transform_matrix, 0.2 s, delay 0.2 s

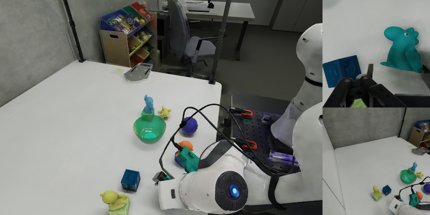R 414 287 44, 44 -27 -86, -84 21 -50, 74. Camera 347 554 663, 22 -73 -65, -96 -29 0
matrix: -0.313 -0.840 0.443 0.414 -0.941 0.209 -0.268 0.287 0.133 -0.500 -0.856 0.044; gripper: 0.074

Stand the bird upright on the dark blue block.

matrix: -0.348 -0.853 0.389 0.398 -0.935 0.284 -0.213 0.296 0.071 -0.438 -0.896 0.089
